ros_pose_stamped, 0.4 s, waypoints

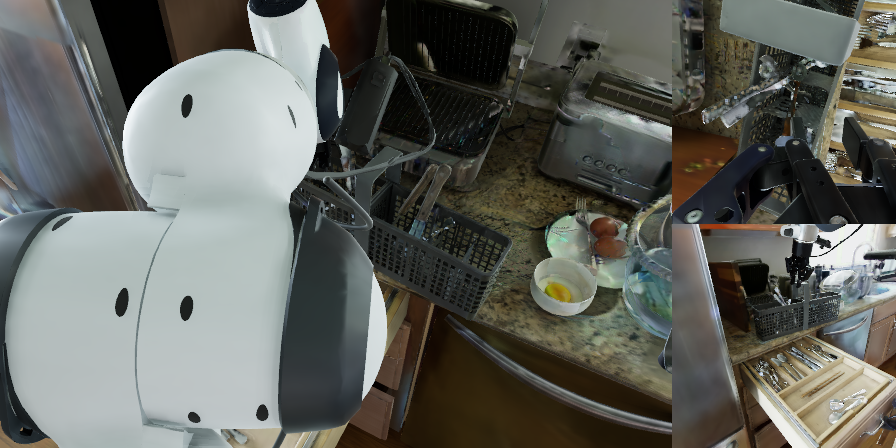R 608 77 235, 30 -9 -95, -94 10 -31, 32. Camera -51 -112 866, 63 17 -75, 27 -96 0
pose: {position: {x: 0.6078, y: 0.0770, z: 0.2350}, orientation: {x: -0.656, y: 0.737, z: -0.137, w: 0.084}}
gripper: {position: 0.0324}

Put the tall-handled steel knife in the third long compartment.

pose: {position: {x: 0.6626, y: 0.0543, z: 0.2509}, orientation: {x: -0.530, y: 0.836, z: 0.019, w: 0.140}}
gripper: {position: 0.0316}
